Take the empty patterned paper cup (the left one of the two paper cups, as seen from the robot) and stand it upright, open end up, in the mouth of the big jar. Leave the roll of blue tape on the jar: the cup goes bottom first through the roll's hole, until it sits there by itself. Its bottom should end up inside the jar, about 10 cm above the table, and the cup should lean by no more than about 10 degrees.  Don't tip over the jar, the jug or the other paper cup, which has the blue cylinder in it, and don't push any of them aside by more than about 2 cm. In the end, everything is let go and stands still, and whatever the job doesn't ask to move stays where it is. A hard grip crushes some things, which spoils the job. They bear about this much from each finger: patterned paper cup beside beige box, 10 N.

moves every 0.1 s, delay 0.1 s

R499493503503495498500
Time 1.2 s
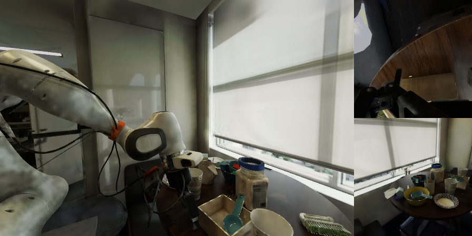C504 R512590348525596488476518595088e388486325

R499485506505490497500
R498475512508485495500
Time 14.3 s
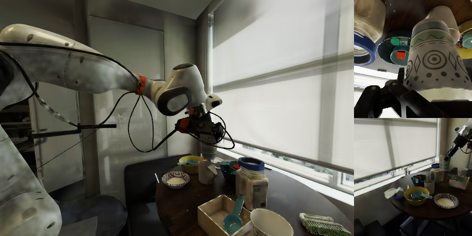C504 R539537398535581548420499560082e409486316

R537487486497502500500
R528497493497502501500
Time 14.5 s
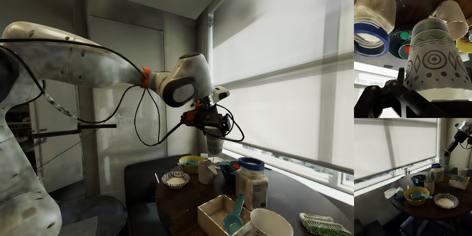C504 R544532394535581547420499560082e411486318

R521500496
R517500497
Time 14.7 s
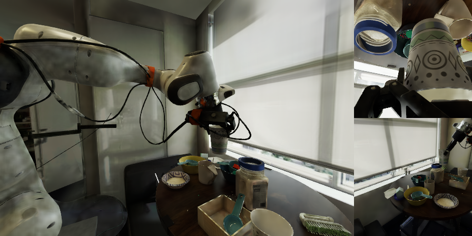C504 R548532393535581546421499561082e413486321

R515499496
R514498494
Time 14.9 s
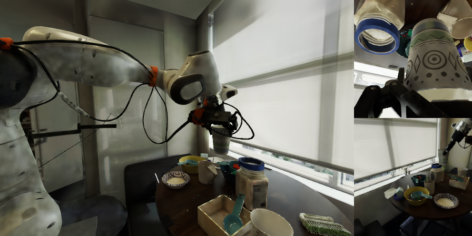C504 R550532393535582546421500561082e415486323

R513498494
R511498494
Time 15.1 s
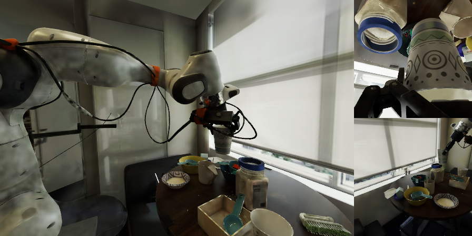C504 R552532393535582546421500561082e416486324

R508499496
R505500497
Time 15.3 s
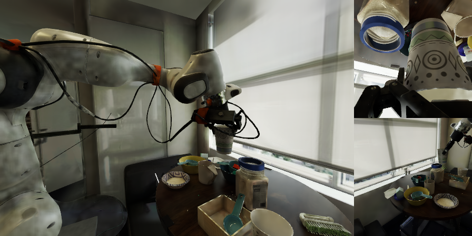C504 R553531392535582546421500561082e417486325

R504501497
R503501497
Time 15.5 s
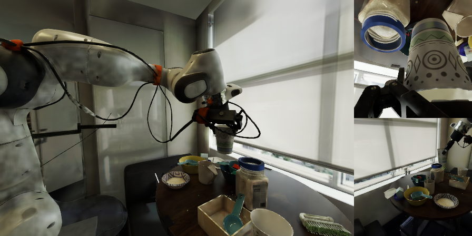C504 R553531392535582545421500561082e417486325

R503500497
R502500498
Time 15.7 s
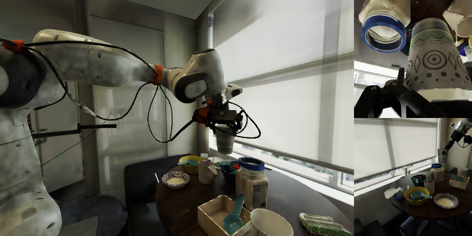C504 R554531392535582545421500561082e417486325

hold
hold
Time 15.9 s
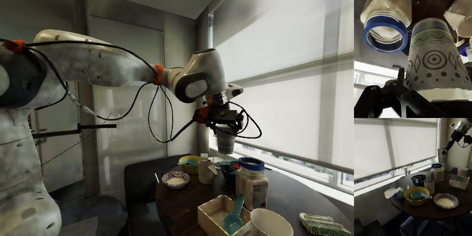C504 R554531392535582545421500562082e417486325

hold
hold
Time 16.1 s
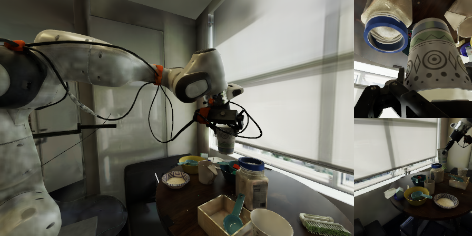C504 R554531392535582545421500562082e417486326

hold
R510500499
R520500498
R535501496
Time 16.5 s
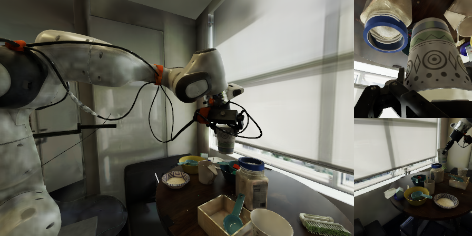C504 R555531392535582545421499562082e418486326

R546502495
R541502496
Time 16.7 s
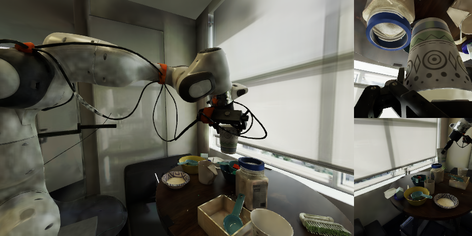C504 R559531391534582547421498561082e421486329

R545503496
R547502497
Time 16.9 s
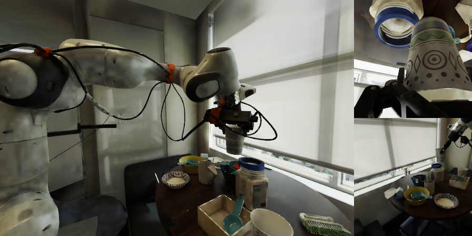C504 R564532391534582547421498562082e425488334

R541501496
R539507495
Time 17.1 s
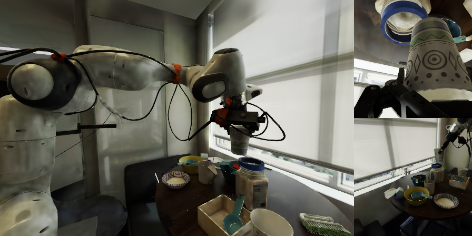C504 R570532391534582547421498561082e430489339

R536512496
R526515497
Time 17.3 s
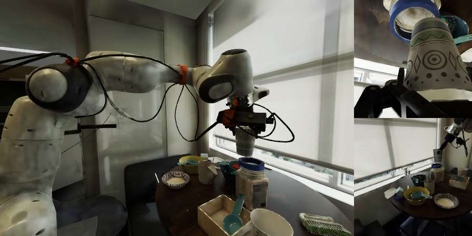C504 R575534390534582546421498561082e434492342

R517516498
R509515499
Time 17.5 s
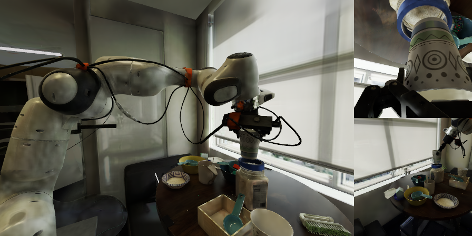C504 R579537390534582546421499562082e438494345

R504512499
R503514498
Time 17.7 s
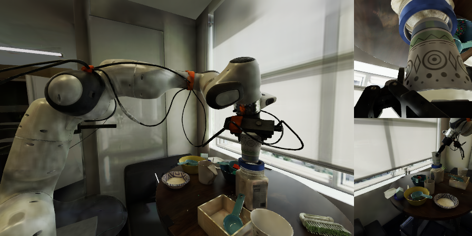C504 R580540390533583545421499561082e439495346

R502519498
R501526497501501497500
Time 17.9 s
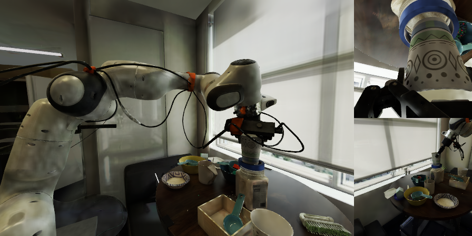C504 R580542390533583545421499561082e439495346

R500529497501501497500
R498526497
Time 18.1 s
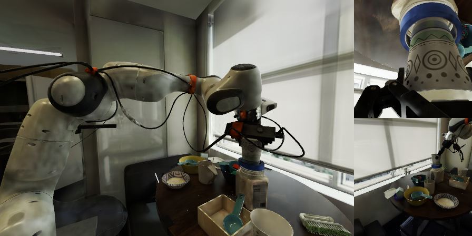C504 R581546390533583545421499561082e440495347

R497522497
R497517497
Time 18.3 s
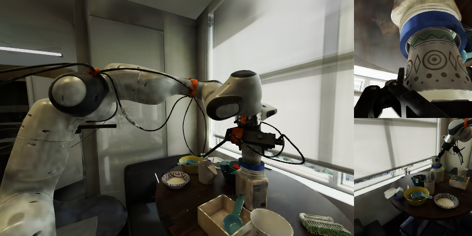C504 R581550390533583545421499561082e440495347

R497513497
R497510497
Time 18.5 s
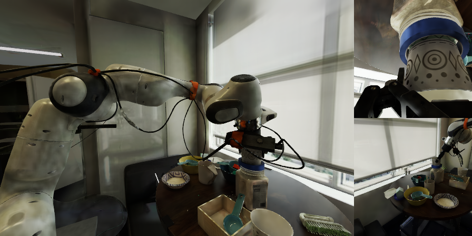C504 R581553389533583545421499561082e440495347

R497509497
R497508498
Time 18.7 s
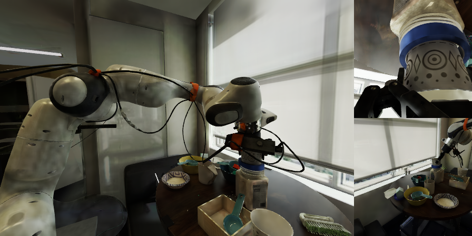C504 R580555389533583545421499561082e440495347

R497508498
R498507498
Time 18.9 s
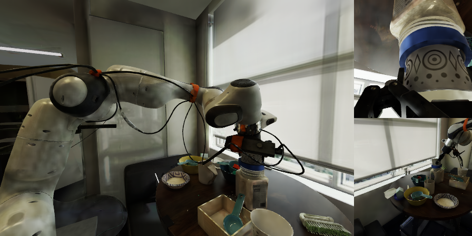C504 R580556389533583545421499561082e440495347

R498504498
R498502498
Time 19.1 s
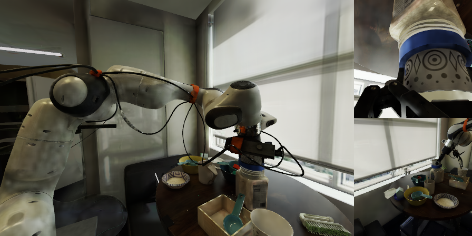C504 R580558389533583545421499561082e440495347

R498500498
R498500498
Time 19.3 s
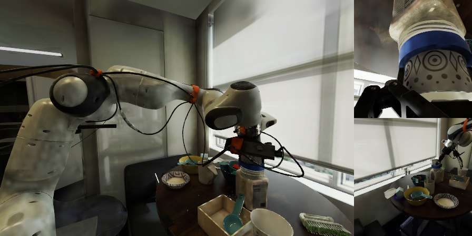C504 R580558389533583545421499561082e440495347

R498500498
R498500498
R497500498
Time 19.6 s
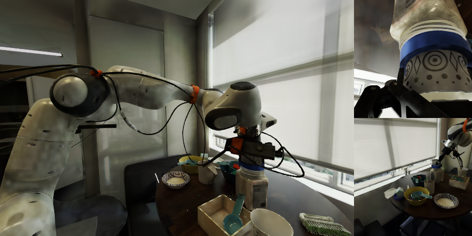C504 R581558389534583545421499561082e440495347

R496499499
R495498499
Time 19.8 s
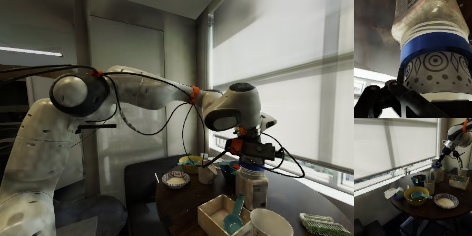C504 R581559389535582545421500562082e439495347

R496496500
R497497501
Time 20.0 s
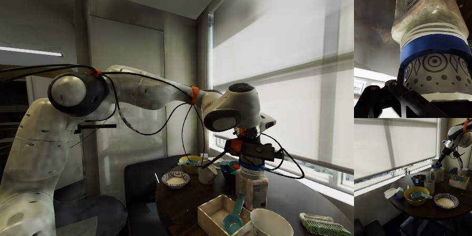C504 R580559388535582545421500562082e439495346

R498498501
hold
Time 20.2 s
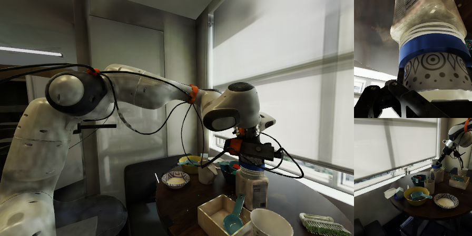C504 R580558388536582545421500562082e438494346

hold
hold
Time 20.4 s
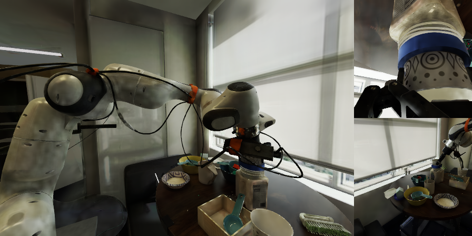C504 R579558389535582546421500562082e438494346

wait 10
R501501499499500500506
R500501499499500500506
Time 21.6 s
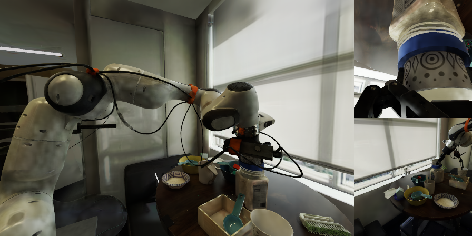C504 R579558389536582545421500561083e438494346

R496498496500500500505
R492494492
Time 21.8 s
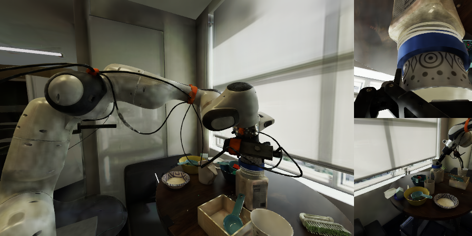C504 R579558389535582545421501561088e438494346

R486486484
R480478479
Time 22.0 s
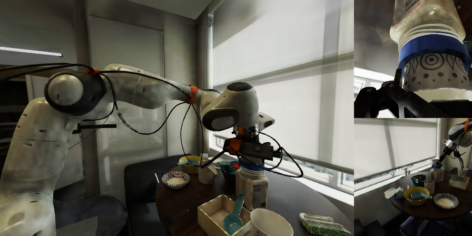C504 R579558388535582544421501561088e438494346

R473465474
R468456472
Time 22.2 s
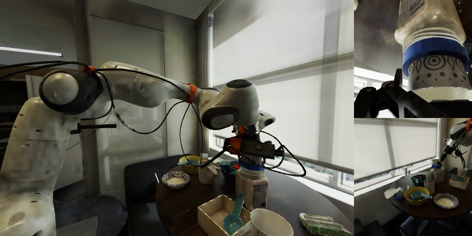C504 R578556384536583543421503561088e436493344

R466451473503500502500
R465450476503500503500
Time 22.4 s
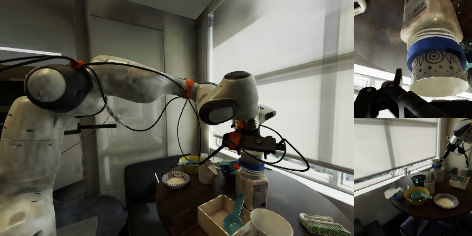C504 R576550380537582543421504562088e433491340

R472465485503500503500
R480480493503500502500
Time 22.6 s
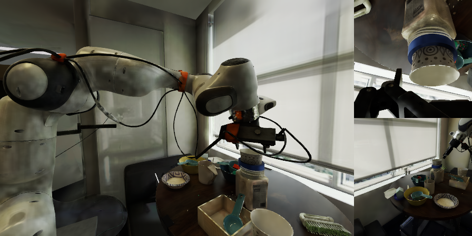C504 R572542376537582543421503562088e429489336

R487493499502500502500
R491500501
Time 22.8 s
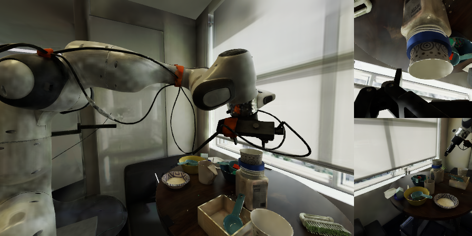C504 R570539375537582544421503561088e427488333

R493500502
R494498502
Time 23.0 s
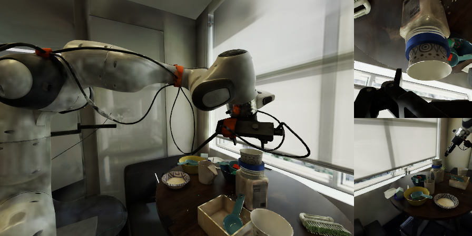C504 R569540375536582544421502561088e426488333

R495497501
R495496500
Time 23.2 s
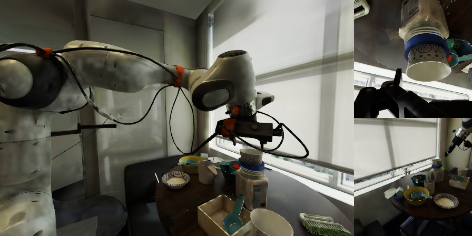C504 R569540375536582544421502562088e426488333

R496497500
R497498500
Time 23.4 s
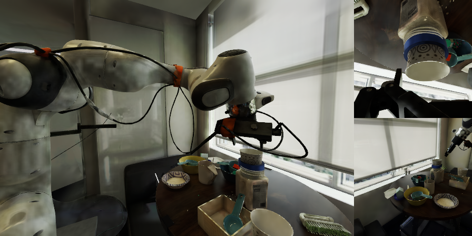C504 R569539375536582544421501562088e426488333

hold
hold
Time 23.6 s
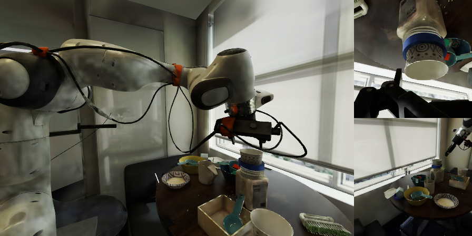C504 R568539375536582545421501562088e425488332

hold
hold
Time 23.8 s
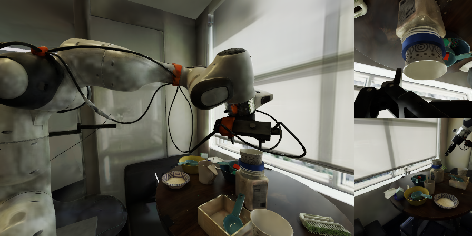C504 R568539375535582545421500561088e425488332

hold
R502500499
R502500499
hold
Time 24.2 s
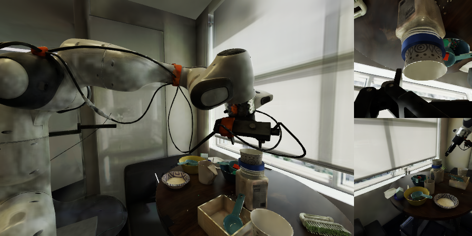C504 R568539375535582545421500561088e425488332

hold
hold
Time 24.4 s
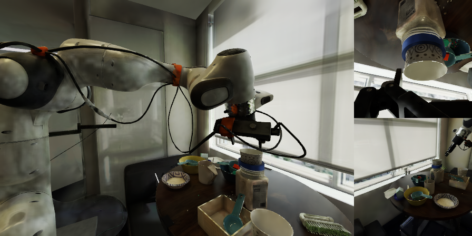C504 R568539375535582545421500562088e425488332

hold
hold
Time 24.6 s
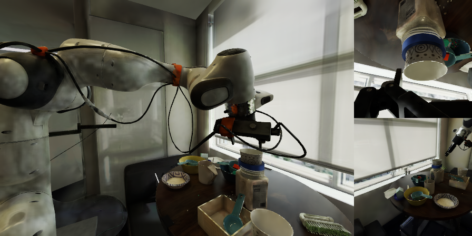C504 R568539375535582545421500562088e425488332

hold
hold
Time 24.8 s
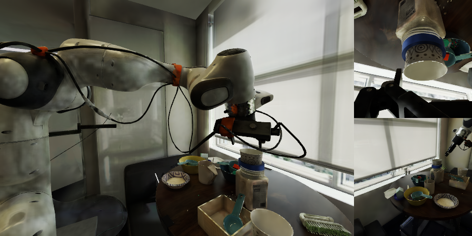C504 R568539375535582545421500562088e425488332

hold
hold
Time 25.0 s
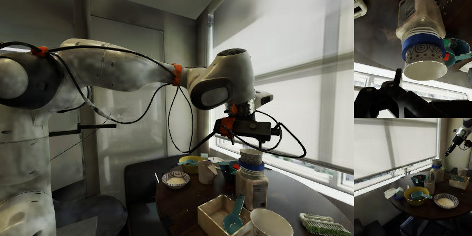C504 R568539375535582545421500562088e425488332

hold
hold
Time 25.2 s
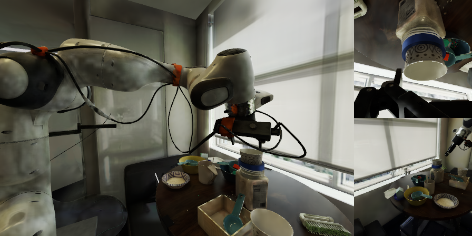C504 R568539375535582545421500562088e425488332

hold
hold
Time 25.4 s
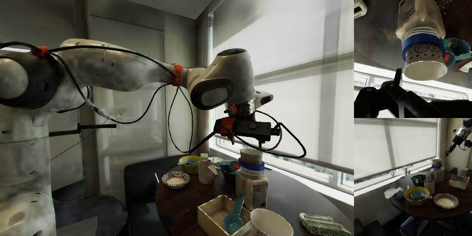C504 R568539375535582545421500562088e425488332

done
